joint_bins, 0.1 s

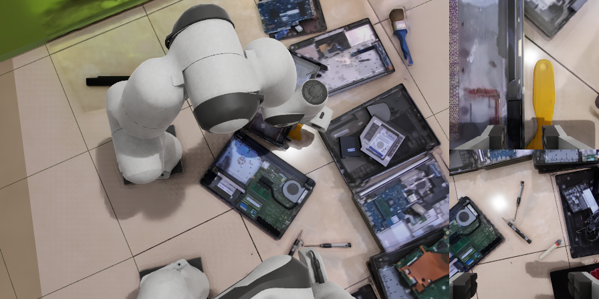R joints 0 -38 1 -158 1 120 45, 334 -223 326, 1 0 -100, 1 -100 0, 78. L joints 3 25 -1 -141 2 169 -6, 478 240 49, 5 0 -100, 78 -63 4, 31. Camera 178 21 1123, 3 15 -99, 98 -22 0

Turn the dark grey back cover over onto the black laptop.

128 128 128 128 128 128 128 255 128 133 128 130 128 131 128 103
